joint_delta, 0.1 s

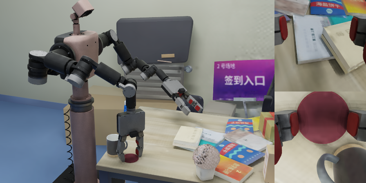R joints -10 82 135 33 -52 58 58, 450 -279 11, -1 1 -100, -68 -73 0, 79. L joints -116 -74 148 -82 5 29 -50, 703 151 139, 75 -46 -47, -47 -88 10, 106. Camera 993 -1679 931, -32 88 -34, 94 34 0

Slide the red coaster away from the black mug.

R499509497490499501503500
